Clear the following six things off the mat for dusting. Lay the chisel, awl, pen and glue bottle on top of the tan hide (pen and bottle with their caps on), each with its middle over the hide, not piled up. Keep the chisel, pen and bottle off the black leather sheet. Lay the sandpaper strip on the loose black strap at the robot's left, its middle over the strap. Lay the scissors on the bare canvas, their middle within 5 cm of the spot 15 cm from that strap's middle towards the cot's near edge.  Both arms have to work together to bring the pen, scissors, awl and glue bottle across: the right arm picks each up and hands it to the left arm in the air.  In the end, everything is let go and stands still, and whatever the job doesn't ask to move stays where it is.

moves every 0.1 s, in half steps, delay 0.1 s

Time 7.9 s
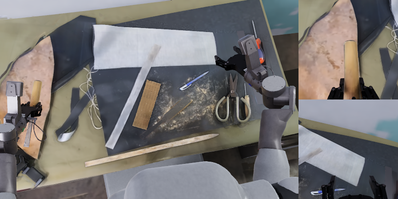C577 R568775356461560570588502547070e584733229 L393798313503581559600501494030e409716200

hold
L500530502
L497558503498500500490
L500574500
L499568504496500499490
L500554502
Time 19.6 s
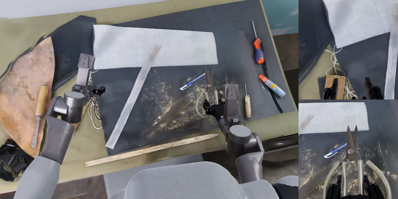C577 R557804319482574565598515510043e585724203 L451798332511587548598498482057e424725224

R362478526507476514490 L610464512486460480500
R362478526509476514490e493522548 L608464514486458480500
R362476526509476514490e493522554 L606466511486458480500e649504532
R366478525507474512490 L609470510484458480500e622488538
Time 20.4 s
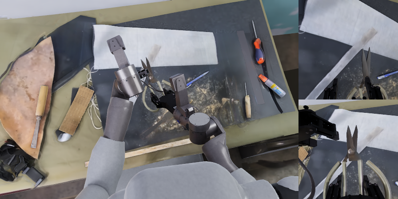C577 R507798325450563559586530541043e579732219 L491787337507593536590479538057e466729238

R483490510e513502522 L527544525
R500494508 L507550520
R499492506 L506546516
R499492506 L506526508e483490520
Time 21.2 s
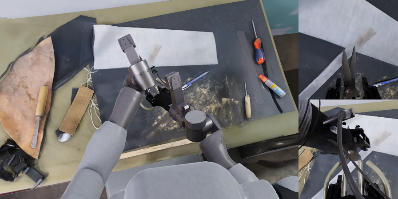C577 R503797327448561559585530544043e580732223 L497797342506594535589479540039e462725248

Re510500509 L502500500500500500480e488498507
L502500500500500500480e488496507
L500498502502500500480
hold
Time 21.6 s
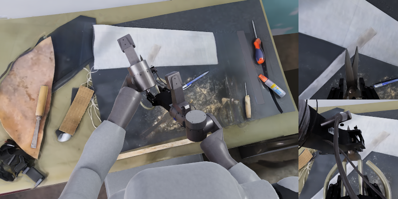C577 R504797327448561559585530544043e581732224 L497797342506594535589480540033e460725249

hold
hold
hold
hold
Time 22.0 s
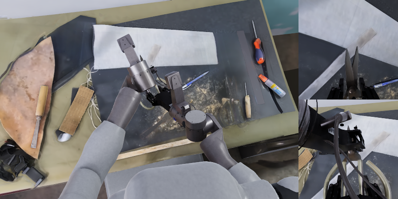C577 R503797327448561559585530544043e581732224 L497797342506593535589479541032e460725248

hold
R498500500500500500519
R498500500500500500519
R514484485500500500514
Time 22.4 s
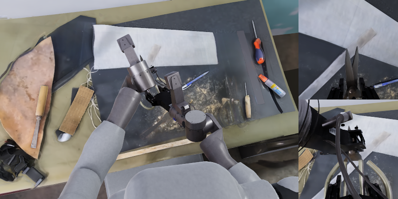C577 R503797327447561559584530544053e582732223 L497797343506593535589479541032e460725249

R536470472 Le478492513
R575474461494506492481 L470500497e455496508
R605480458490510489481 L435500497
R632500472485514484487 L412506464497514505490
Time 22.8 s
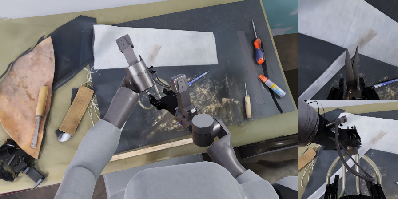C577 R510790322449563559585531542050e587730218 L494797342506593536589479540032e454725248

R640518483482516481500 L403512433492528506490
R644522492480518479500 L398520409490540508490
R644522492481520477500 L410520398490548508490
R644520494483520477500 L415520391489550510490
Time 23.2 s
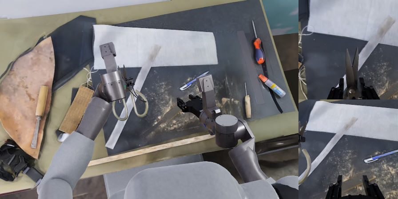C577 R536792318463575554592525529042e594725211 L475798330509595530597484519032e436726239

R644520494482518479500 L416520389489550510490
R646520492480518479500 L416520389489550512490e377440458
R646520492480518479500 L414520389489550512490e380422469
R644518494482518479500 L409516393489552512490
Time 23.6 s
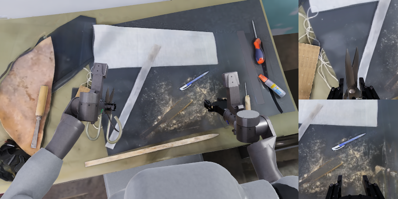C577 R562796317479586547598516515042e598723210 L460802309512597520598491484032e414718229

R646520492482518479500 L407516391489550512490
R644524494480518479500 L411516392489548512490
R643524498480518479500 L415516393487546511490
R603534507491512486500 L431512413490536508490e453426489
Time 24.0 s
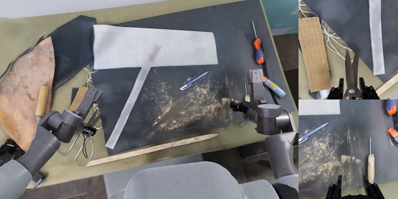C577 R588800315495593536600504503042e602722213 L442805289509599510586497450033e398703224

R567542512498506493500 L448510434493526504490e467444492
R534532502 L472504464495514503490
R523512499 L489502485
R511502498 L501500496
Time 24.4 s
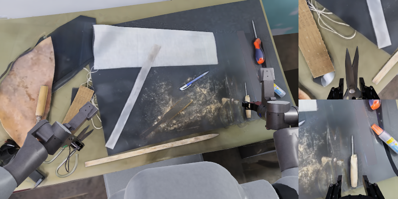C577 R598805316499594534600501499042e604722217 L434806279507600504577498436033e392693222

R511502497 L501502494
R511502497 L500502492
R513502497 L499502494
R511502498 L499502496
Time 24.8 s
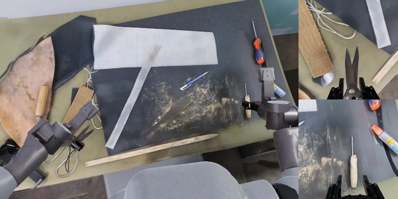C577 R598805317499594534600501499042e604722217 L434806279507600504577497436033e392693222

R507502498
R504502499
hold
hold
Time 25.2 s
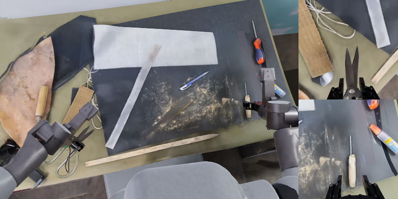C577 R599806316500594534600500499042e604722217 L434806278507600504577497436033e392693222

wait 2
R502524511 L500514500
R504548519 L499530498
R502564525 L499542494
R503568530 L500548492
R501552523 L501540494
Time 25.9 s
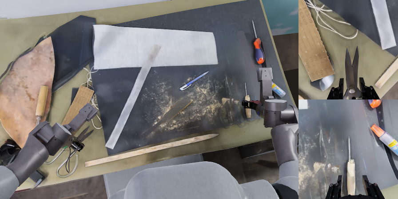C577 R601815320501594534600500499042e604724222 L433812279507600504577497437033e393695223

R498536516 L503530495
R497522512 L505524495
R498516508 L505524495
R497506505 L505516497
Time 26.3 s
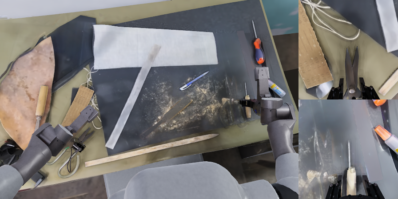C577 R601822323501594534600500499042e603726228 L432818278507600504577497437033e395698224

R498502501 L505506497
R498500501502498500465 L505502497500500498515
R498500501500498500465 L505502497500500498515
R499500498500500500476 L503502497500500500512
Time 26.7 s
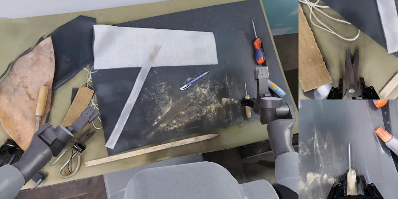C577 R601823323500594535600500499024e603726228 L433819278507600504578497437039e395699225

R498500500500500500490
R496500499500500500490
R496500499500500500490
hold
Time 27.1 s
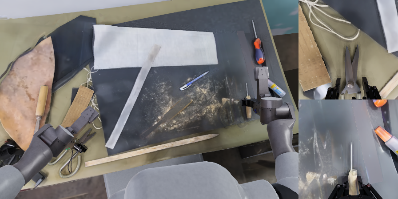C577 R601823323501594534600500499017e603726228 L433819278507600504578497437046e395699225

hold
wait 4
R500472500 L500482500
R500444500 L500464500
R471414507503498503490 L499440506
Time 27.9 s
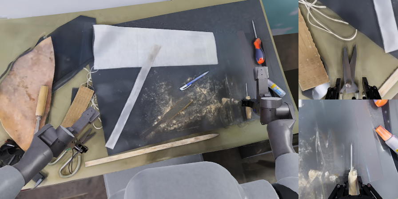C577 R600820323501594534600500499017e603726227 L434817277507600504577497437046e395698224

R446400512503498505490 L502422511
R401428517505494512490 L528426527510488492500
R375462521507492514490 L552436541518474486500
R358484517504492515490 L570458544521466482500
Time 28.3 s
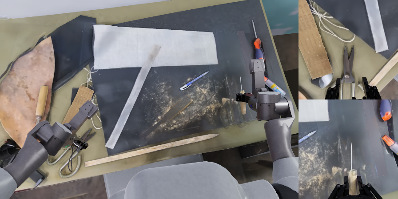C577 R587805324496593535600504502017e600726224 L437804281510599509581497442046e392694221

R357486521506492516490 L576474543524464479500
R359486521506490516490e459518517 L582482543524464477500
R361486522506490516490e460516521 L582484543522464479500
R361484522506490516490 L584484545522464479500
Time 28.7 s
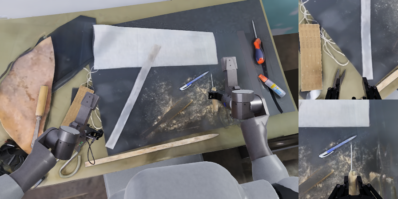C577 R559803327484591538599514508017e589731226 L452798291519594529593493464046e394699217

R359488519506492516490 L584482543522462477500
R361488520506492516490 L583482541522462477500
R362488518504490515490 L585484541522464479500
R362488518505490514490 L584484543522464479500
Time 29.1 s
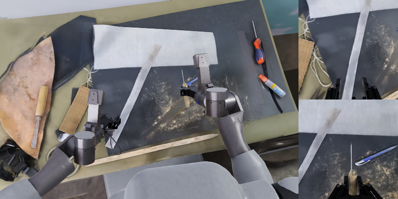C577 R531801330471587540596524515017e579733230 L468794301521584551598482489046e402709215

R361486520507492514490 L584484543522462477500
R362488518504492515490e464502547 L578492544520464478500
R368488517505490514490e468500554 L574500543519466480500
R399490517504492509490 L556510542511478488500e575548506
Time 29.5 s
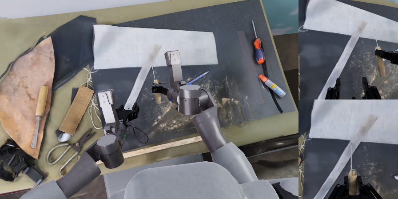C577 R504798333460582541592534521017e570734237 L484790311517570569594467510046e415721216

R423492512502494507490 L545520536503492495500e560534515
R461496509 L529528542
R486498505e516500520 L522532544
R501500504e524500518 L514530543
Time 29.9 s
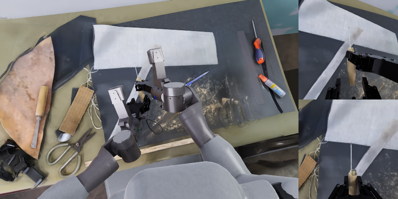C577 R491797335455580540589537525017e565734242 L493795319515568572592463515046e426728219

R507502504 L512528536
R505500505 L505516520
R503500505 L500504508
L499500504500500500462
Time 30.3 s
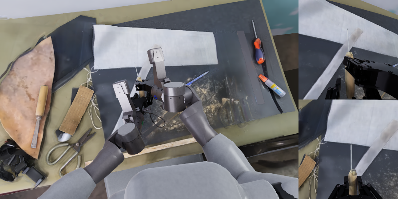C577 R491797335456580541589537525017e568734244 L495799324515568572592463515046e431729223

L499500504500500500462
Re515500508 L499498504502500500473
Re515500508 L503496503502500499489
L501498502500500498489
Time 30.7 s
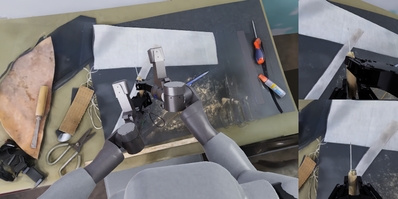C577 R491797335456580541589537525017e569734245 L494799324515567572592463516019e431729223

L502498500500500500489
hold
hold
R500500498500500500527
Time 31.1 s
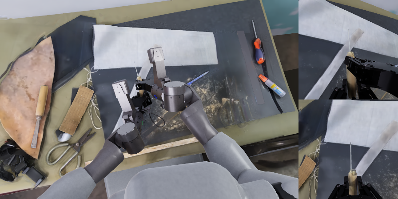C577 R491797335456580541589537525017e569734245 L494799324515568572592463516019e431729223

R500500498500500500527
R513476487500500500521
R528452476500502500505 L496504499
R551452484505482495476e572494501 L464504497
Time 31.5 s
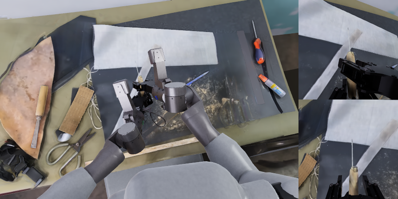C577 R493794333456580540590537525042e572734245 L495798325515567573592463515019e430729223

R568468492507462489476e607484541 L434504494
R581492514511446480484 L385504497497502505490
R568502525511436478500 L365502498494504509490
R572514532512434476500 L343498509492504515490
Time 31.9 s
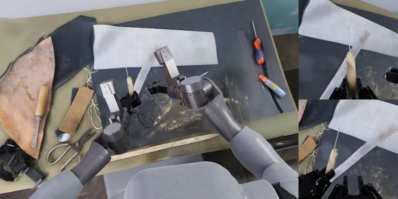C577 R503790330451582528580530553020e589729253 L481799324516568571592464514019e422725220

R576514535514434475500 L346494514494506517490
R576514535514434475500 L346494516494506517490e444458486
R574514534512434476500 L347498512492504517490e451460488
R573512536512434476500 L345502512492502517490
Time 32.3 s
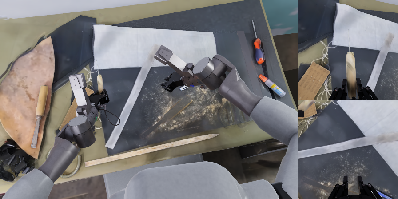C577 R516794334454588511548515586019e603714273 L452799326512573567596475511019e409716218

R572512536512434476500 L345506512492504517490
R568512533512436476500 L342506513492504517490
R566512533512436476500 L341510511491504518490
R565512530511434478500 L343512511491504518490
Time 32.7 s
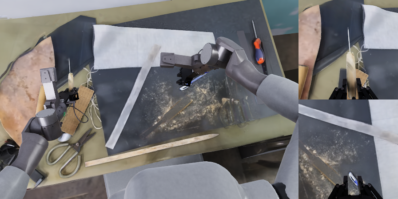C577 R530798338466594498503504600019e604702286 L423800328507578562599485508019e401709219

R561512529511434480500 L345516510492504517490
R561516527510436478500 L345518510492504517490
R560520525510436478500 L346518508492504517490
R545534519507460487500 L379514508493502513490e508500535
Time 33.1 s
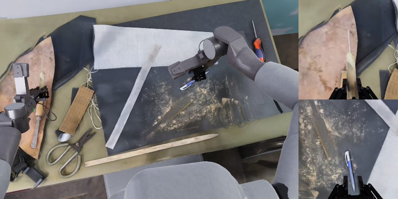C577 R543802342483598492457500590019e599698292 L394804330501582557600497503019e399705224

R534546514503488495500 L409508509496500509490e513504532
R517534504 L455504506
R505514497 L481500502
R496500499
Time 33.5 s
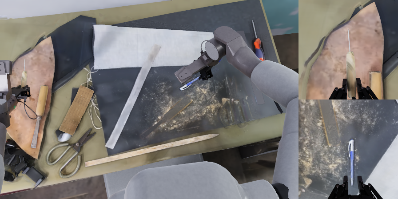C577 R549808345489599493447500585019e595699294 L379805331497583555600502502019e400705229

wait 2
R494530501 L500518498
R490558500 L500532498498500501490
R491576494498498500500 L499544496
R494578492 L499544498
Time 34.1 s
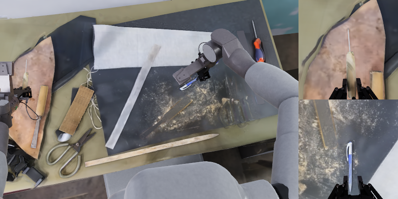C577 R547815345488599493446499584019e590702294 L379809331497584555600503502019e402706231

R498558493 L497538497
R499538494 L497530497
R500524498 L496522499
R499518498 L496522499
